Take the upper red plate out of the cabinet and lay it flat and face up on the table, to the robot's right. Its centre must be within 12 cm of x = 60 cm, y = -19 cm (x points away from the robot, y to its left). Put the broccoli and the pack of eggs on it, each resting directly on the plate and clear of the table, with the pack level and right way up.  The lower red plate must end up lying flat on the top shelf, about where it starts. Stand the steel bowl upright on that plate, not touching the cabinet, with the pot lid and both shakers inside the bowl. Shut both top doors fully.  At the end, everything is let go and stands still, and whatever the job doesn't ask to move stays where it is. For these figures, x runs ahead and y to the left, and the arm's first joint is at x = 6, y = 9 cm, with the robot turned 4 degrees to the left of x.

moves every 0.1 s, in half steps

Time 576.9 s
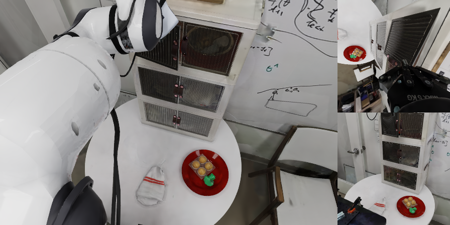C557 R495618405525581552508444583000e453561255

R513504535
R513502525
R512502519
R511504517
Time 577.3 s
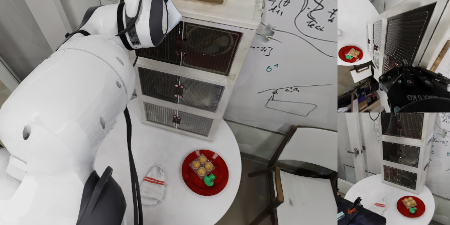C557 R497618411525580554508443582000e457565259

R509504508
R507502508
R507502508
R507502508
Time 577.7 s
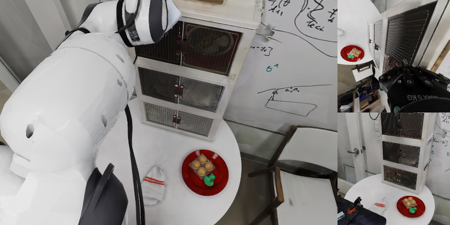C557 R498618411525581552508444583000e457565260

R507502508
R507502508
R507502508
R507502508
R507502508
R507502508
R507502508
R507502508
R507502508
R499502484
R492502460
R487504428502500500540
R483508394502500500540
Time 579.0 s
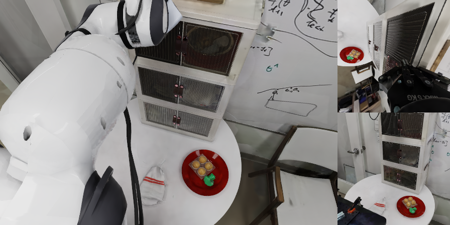C557 R497617410523581555509442581008e456564258

R482514361497500495540
R483522337493502492540
R486532323492504490540
R489538316490506488540
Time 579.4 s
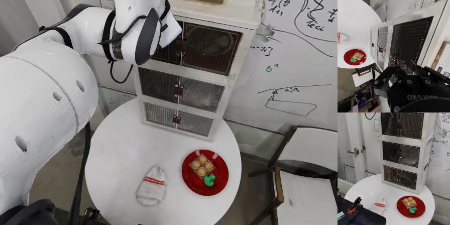C557 R493616396517580557509441580045e443557248

R501538349491508486540
R512532384491510484538
R517528420493508486529
R516528442494506489519
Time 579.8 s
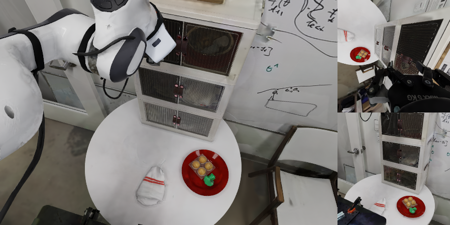C557 R491617385521581555508442581078e429554243

R516528454495504493510
R516526461497504493500
R514522464497504495500
R506518473497504495500
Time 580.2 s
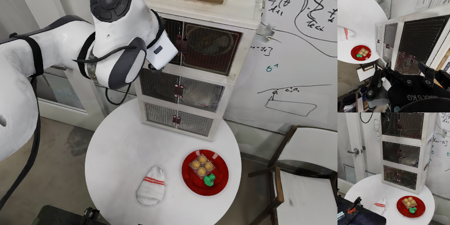C557 R494619381524580554508443582088e425553242

R499510484
R495504493
R496500501
R497500505e513500499
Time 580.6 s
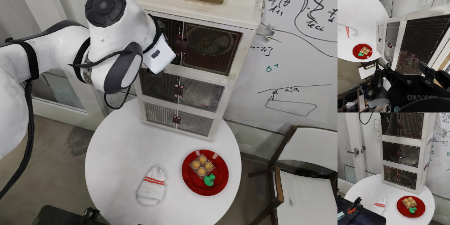C557 R494620379526581553508443582088e423553241

R498500508
R500502508
R498502508
R498504508
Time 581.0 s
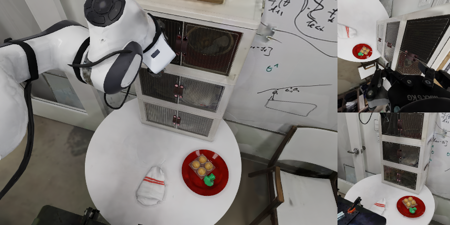C557 R494620378526580553507443582088e423553240

R498504508
R500504508
R501502506
R501498504
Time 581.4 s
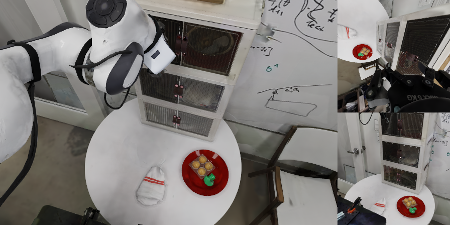C557 R493621379525581553508443582088e424553241

R501496504
R499494504
R500494502
R500496502
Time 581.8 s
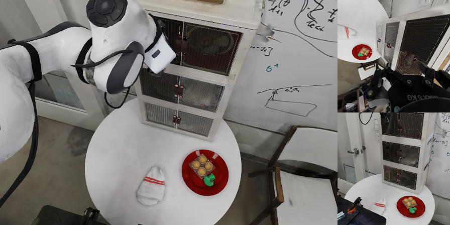C557 R494620379525580554508443582088e425553241

hold
hold
hold
hold
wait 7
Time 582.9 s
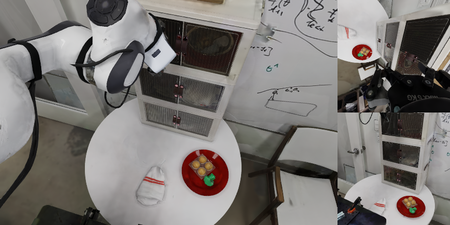C557 R494620380525581554508443582088e425553241

hold
hold
hold
hold
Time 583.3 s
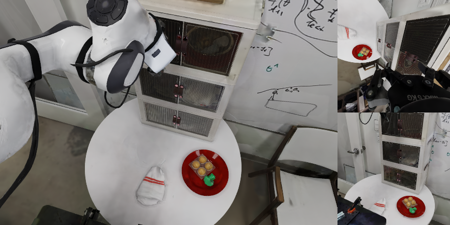C557 R493620380525581553508443582088e425553241

done
